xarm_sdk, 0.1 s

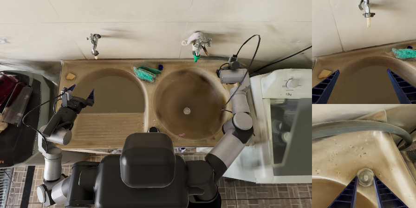R 587 -487 25, 50 -19 -84, -34 -94 0, 34. L 440 322 188, 93 -25 -28, -26 -97 2, 103. Camera 57 -43 1128, 30 -1 -95, -1 -100 1
right.set_servo_cartesian([587.2, -486.9, 25.3, 179.7, -32.6, -19.8])
right.set_gripper_position(283)
left.set_servo_cartesian([439.8, 322.0, 188.1, 176.4, -73.6, -11.5])
left.set_gripper_position(850)

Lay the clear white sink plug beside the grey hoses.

right.set_gripper_position(208)
